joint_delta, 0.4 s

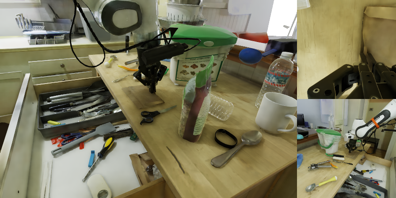R joints -11 18 -5 -117 3 146 -94, 613 -175 21, 17 -4 -98, -95 24 -17, 9. Camera 190 -602 307, 60 64 -48, 74 -67 5

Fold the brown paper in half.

R499497502497499500501494
